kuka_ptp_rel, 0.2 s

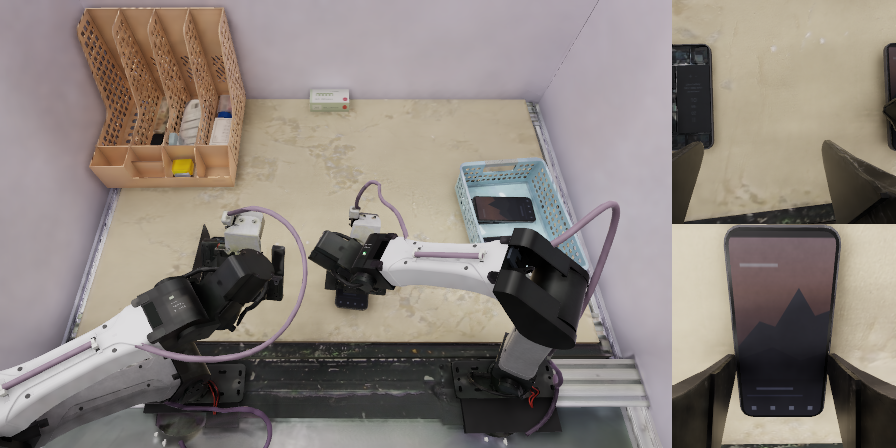R joints 61 102 63 -36 25 65, 202 -15 34, 47 0 -88, -10 -99 -6, 70. L joints -56 45 37 -43 -37 -36, 185 182 146, 78 -9 -62, -12 -99 0, 88. Camera -111 33 859, 48 -1 -88, -2 -100 1

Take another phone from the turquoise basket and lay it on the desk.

R: PTP_REL {A1 -0.05, A2 0.30, A3 0.02, A4 0.06, A5 -0.19, A6 0.01}
R: GRIP(28.6)
L: GRIP(88.0)
